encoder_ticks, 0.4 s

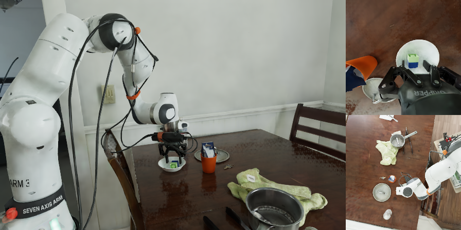R joints 1 33 6 -119 -10 154 -10, 581 75 36, 2 -3 -100, -44 90 -4, 63. Camera -102 -626 493, 69 69 -22, 70 -71 -5
2060,2420,2120,690,1930,3799,1935,63

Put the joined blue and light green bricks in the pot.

2068,2426,2107,688,1915,3804,1935,64
